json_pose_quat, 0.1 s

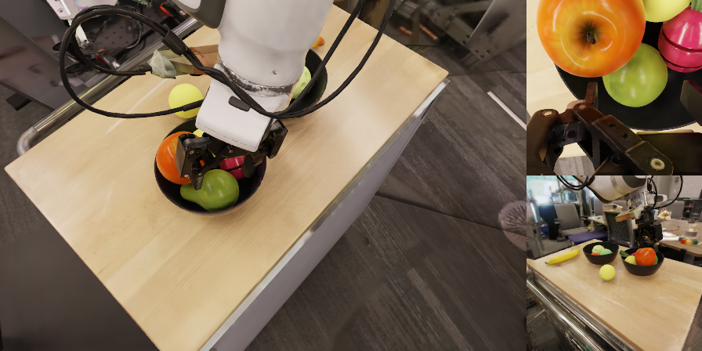R 687 -194 74, -10 -30 -95, 38 87 -32, 76. Camera 891 -336 557, -30 34 -89, 75 66 0
{"arm": {"position": [0.687, -0.194, 0.074], "rotation": [0.021, -0.197, -0.967, 0.160], "gripper": 0.076}}

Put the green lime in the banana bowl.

{"arm": {"position": [0.686, -0.202, 0.051], "rotation": [0.011, -0.198, -0.968, 0.156]}}
